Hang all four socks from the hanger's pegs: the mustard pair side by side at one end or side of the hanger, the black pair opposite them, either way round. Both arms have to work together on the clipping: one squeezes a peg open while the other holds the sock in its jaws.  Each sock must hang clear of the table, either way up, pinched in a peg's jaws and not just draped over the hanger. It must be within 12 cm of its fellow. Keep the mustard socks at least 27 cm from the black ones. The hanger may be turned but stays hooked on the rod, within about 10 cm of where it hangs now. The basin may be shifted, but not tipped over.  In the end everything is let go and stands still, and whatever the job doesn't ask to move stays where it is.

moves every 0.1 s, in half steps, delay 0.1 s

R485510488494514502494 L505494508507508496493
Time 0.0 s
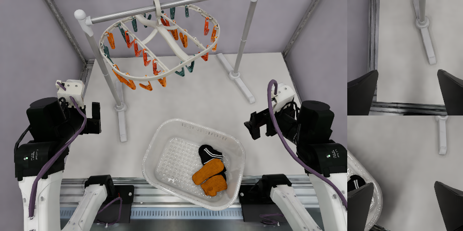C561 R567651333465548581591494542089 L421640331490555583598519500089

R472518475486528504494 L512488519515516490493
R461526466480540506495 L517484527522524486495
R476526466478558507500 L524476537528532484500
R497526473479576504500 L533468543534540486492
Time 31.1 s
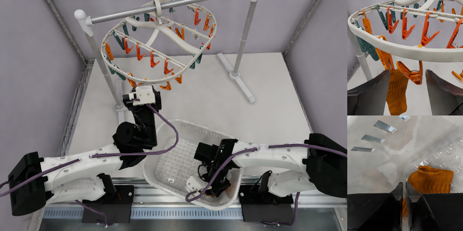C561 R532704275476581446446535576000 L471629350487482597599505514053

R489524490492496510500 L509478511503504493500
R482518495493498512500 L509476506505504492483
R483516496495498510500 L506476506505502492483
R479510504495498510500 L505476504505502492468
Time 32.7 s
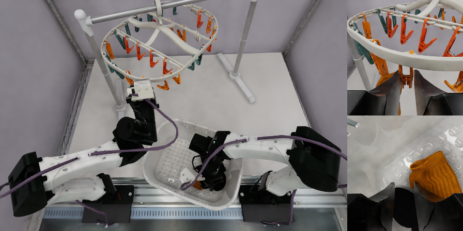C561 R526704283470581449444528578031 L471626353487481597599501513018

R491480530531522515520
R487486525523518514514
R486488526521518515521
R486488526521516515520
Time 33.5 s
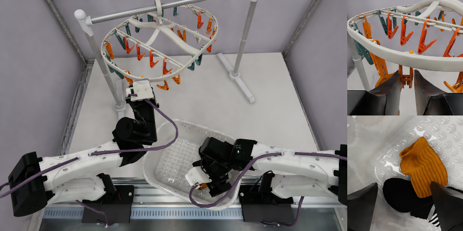C561 R527700288456586473454504589077 L471625353487480597599500513018

R486504511504504507500
R487502509503504505500
R485498510504504507500
R485498510504504507500
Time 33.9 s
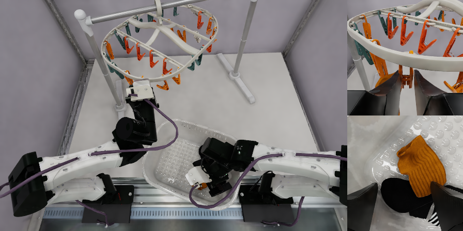C561 R527701288455586475455503589077 L471625353487480597599500513018

R485498510504502507500
R487496509502502506500
R487496506502502506500
R492498505
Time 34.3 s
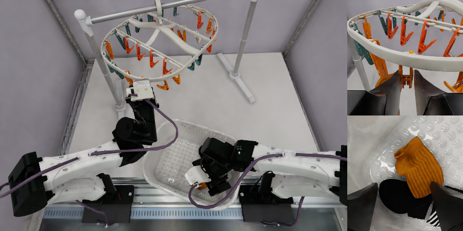C561 R526701289454585476456501590077 L471625353487480597599500513018

R493498504
hold
hold
hold
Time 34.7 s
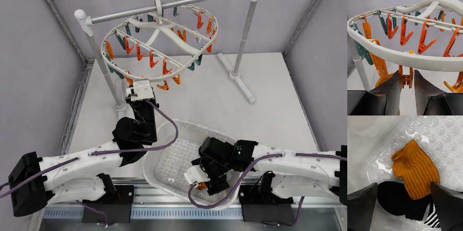C561 R524700289452585477456500590077 L471625353487480597599500513018

hold
R497506495499484498500
R491510494499468498500
R486514493500454500500
R477506491500444504500
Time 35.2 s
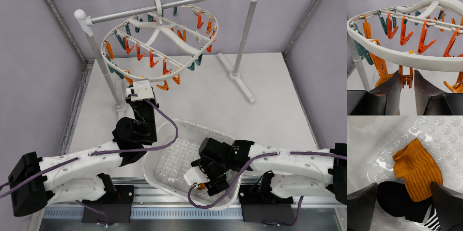C561 R525703289457586473451502587077 L471625353487480597599500513018

R471494492499440510500
R471492492499438510500
R476496489498438508500
R480498487497436507500
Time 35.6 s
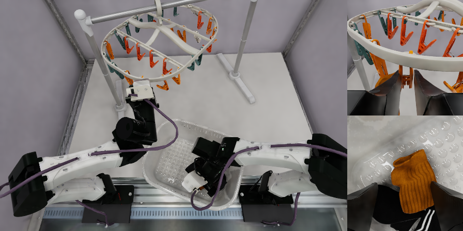C561 R522706289465586464431502572077 L471625353487480597599500513018

R483500485496440505500
R486502485494442506500
R491506487494458506500
R497506485493472504500
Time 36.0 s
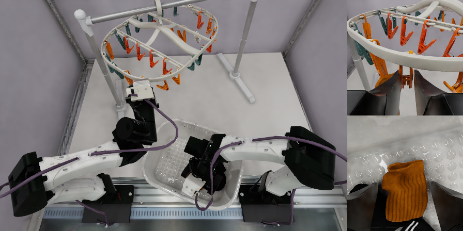C561 R519709289473586456415501553077 L471625353487480597599500513018

R497504485495482503500
R499504487495488503500
R499502487494492502500
R500508486493494500500
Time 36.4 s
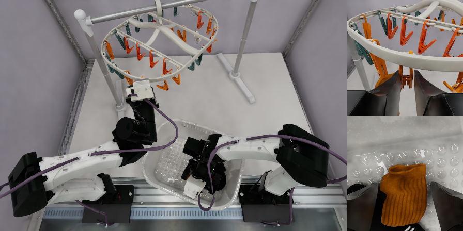C561 R519710289476586455412500547077 L471625353487480597599500513018

R502514484493494500500
R503514486493494500500
R506514487494494499500
R507514486493494497500
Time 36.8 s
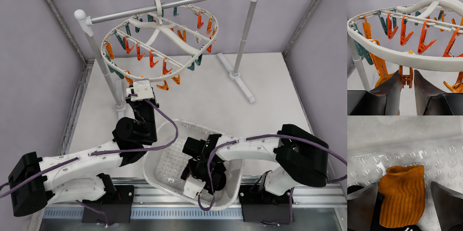C561 R518711289475585454412499547077 L471625353487480597599500513018

R507514486493494497500
R507514486493494497500
R507514486493494497500
R507514486493494497500
R507514486493494497500
R507514486493494497500
R507514486493494497500
R507514486493494497500
R507514486493494497500
R507514486493494497500
R507514486493494497500
R505508485493494497500
R502500484493494497500
R502498484493494497500
R499498484493494497500
R499502484493494497500
R499506484493494497500
R499506484494494499500
R499506484494494499500
R499506484494494499500
R499506484494494499500
R499506484494494499500
R499506484494494499500
R499506484494494499500
R499506484493494497500
R499506484494494499500
R499506484494494499500
R499506484494494499500
R499506484493494497500
R499506484494494499500
R501494487487494501500
R502482489480494506500
R502482489478494507500
R501484487478494507500
R499490484484494505500
R498496482488494503500
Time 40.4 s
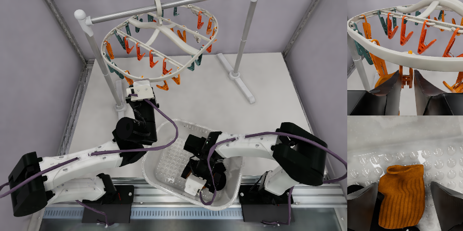C561 R518710289473582449411499546077 L471626353487480597599500513018

R499498484489494502500
R499502487491496501500
R501506487493496500500
R502506489493496500500
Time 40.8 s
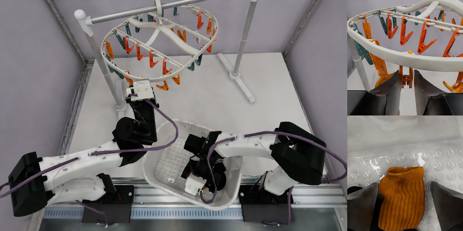C561 R518710288472580447411499546077 L471626353487480597599500513018

R505506490493496497500
R505506490493496497500
R505506490493496497500
R505506490493496497500
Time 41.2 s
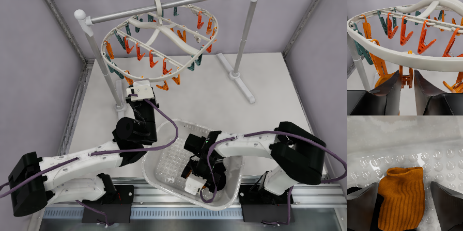C561 R517710288472580447411499546077 L471626353487480597599500513018

R505506490493496497500
R506506491495496496500
R506506491495496496500
R506506491496496498500
R506506491495496496500
R506506491495496496500
R506508491495496496500
R506506491495496496500
R505500490495496496500
R505494490495496496500
R505492490495496496500
R505492490496496498500
R503494491
R503494491
R502496492
R503500491
R502500492496496498481
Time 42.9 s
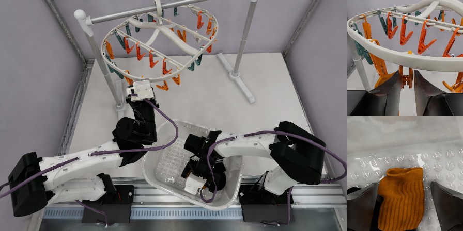C561 R517710288471579447411499546077 L471626353487480597599500513018

R502500492496496498481
R502500492496496498486
R503500491496496498493
R503500491496496498493
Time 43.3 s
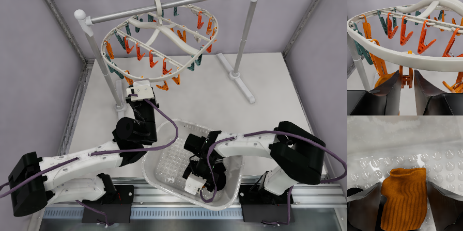C561 R517710288471579446411499546065 L471626353487480597599500513018

R505500492496496498493
R505500492496496498479
R505500492
R505500492
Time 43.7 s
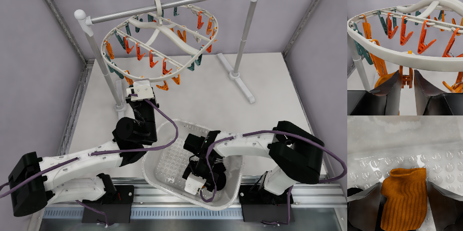C561 R517710288472579445411499545064 L471626353487480597599500513018

R506500494
R506500494
R507500496
R505500497
R505500497
R505500497
R505500497
R506500498
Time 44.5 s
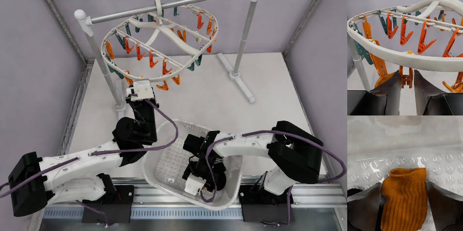C561 R517710287472579445410499544064 L471626353487480597599500513018

R504500500
R504500500
hold
hold
hold
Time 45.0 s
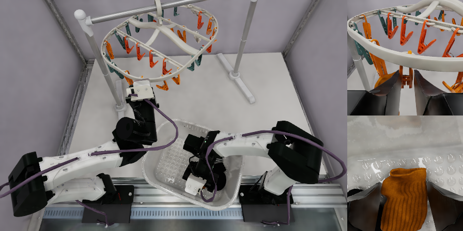C561 R517710287473578444410500544064 L471626353487480597599500513018

R500472507 L498500501499512498490
R498442511 L497500502500524496490
R494440513 L497498502500526496490
R478420526505510511490 L502496499500534493490
R472408534504520517490 L513500501500542493490
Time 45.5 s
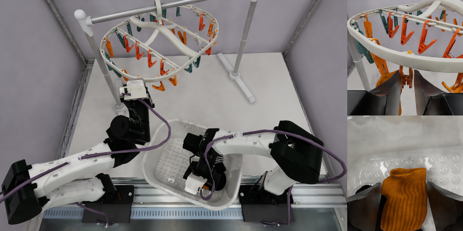C561 R519706286478578441410507543064 L468625353492481598600499508018

R468400539500534522490 L518510503498550494490
R460394542496544524490 L518510503497554492490
R458398539493550526490 L523510499496556491490
R456398535490550525490 L527510497496558491490
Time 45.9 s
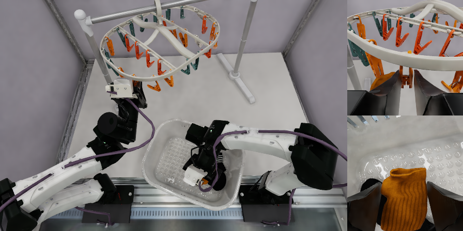C561 R518695289467577445417505556064 L465625354507480598600495492018

R453398537490552528490 L529510493496560491490
R450398541491554530490 L531508492496562491490
R448400545490554533490 L531504489494564490490
R443402548491556534490 L532502487494564490490
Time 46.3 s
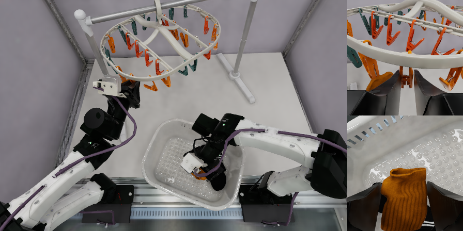C561 R517685292452572450433507574064 L464626356526482595596491472018

R439406556498554542490 L532500484495564489490
R436408560504552547490 L533494481497566488490
R439416561509550551490 L534490478497566488490
R444428560509548551490 L531486478499564487490
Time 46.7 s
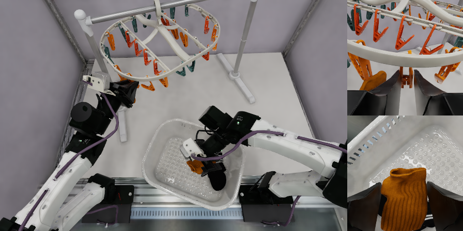C561 R513676296434565461454506588064 L463627357546484588587485452018

R443434563510548553490 L531482478500564488490
R441432571513548553490 L529474474504564488490
R440428577517552553490 L528468473508550490490
R440420584521554555490 L527462471510536494490
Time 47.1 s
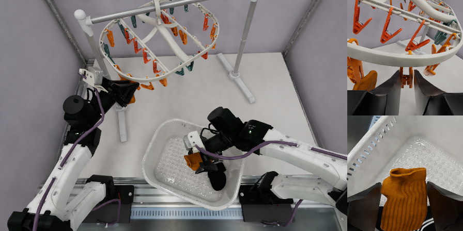C561 R509673300420554475473504596064 L463631358563486576572476435018

R442416587521556555490 L524458470514524496490
R445412588522558557490 L517456475516516499490
R445406585524558556490 L511460481516510499490
R448400581525558558490 L507462486513506499490
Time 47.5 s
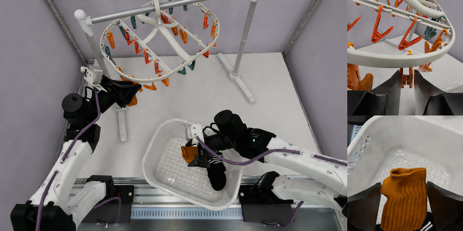C561 R505672307411545496496501600064 L466631356571485569565474428018

R449394583525558560490 L505466490512504500490
R455388586526560562490 L505470492509502499490
R460384585524562563490 L502478496507502500490
R461382584524562563490 L498486501
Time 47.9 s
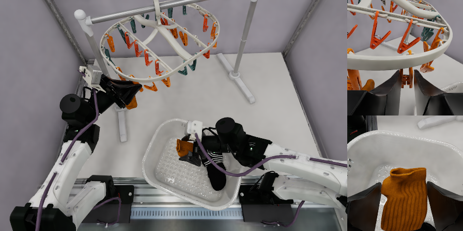C561 R500670312407533517517498599064 L467627354573483566562477425018

R463386586522562564490 L498494504
R465388589522564564490 L499496506
R458388598527562564490 L497498507
R451384605533560567490 L497500507
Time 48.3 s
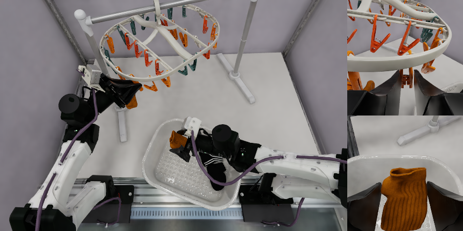C561 R495668319409522536536498593064 L467626354574482565561478424018

R466384588531548559490 L499502506
R486374566528536555490 L498502504
R499352546527524554490 L498502504
R500352533526518552490 L498500504
